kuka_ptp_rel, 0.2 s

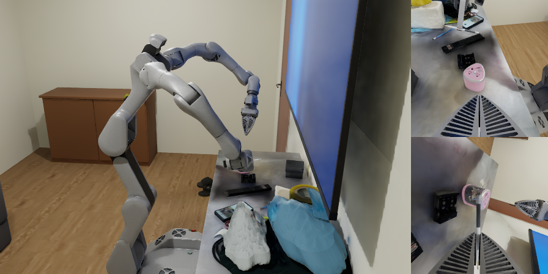R joints 43 -56 -148 -79 -52 19 -54, 500 -124 140, 20 90 -38, -20 42 88, 6. L joints -62 55 152 -80 -59 -25 -59, 475 188 179, -11 -66 -74, -99 17 0, 0. Base. Camera 455 -1830 887, -10 93 -34, 99 11 0

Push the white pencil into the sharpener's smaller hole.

R: PTP_REL {A1 -7.69, A2 0.50, A3 5.85, A4 -2.80, A5 9.75, A6 2.39, A7 1.32}
R: GRIP(0.0)
L: GRIP(0.6)
